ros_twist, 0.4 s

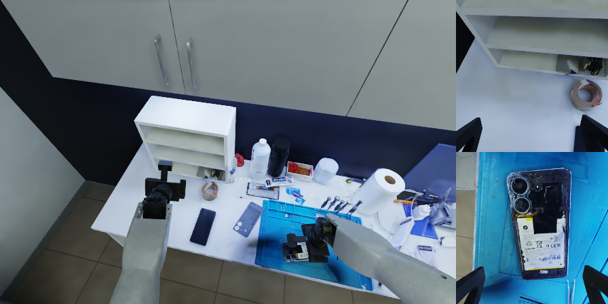R 426 -251 93, 1 2 -100, 100 0 1, 89. L 603 283 285, 79 7 -60, -1 -99 -13, 89. Base. Camera 157 61 1002, 64 0 -77, 0 -100 0

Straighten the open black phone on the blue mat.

right_twist: {linear: {x: 0.029, y: -0.002, z: -0.050}, angular: {x: -0.05, y: 0.02, z: 0.14}}
right_gripper: {position: 0.089}
left_twist: {linear: {x: 0.000, y: 0.000, z: 0.000}, angular: {x: 0.00, y: 0.00, z: 0.00}}
left_gripper: {position: 0.089}
cmd_vel: {linear: {x: 0.000, y: 0.000}, angular: {z: 0.000}}
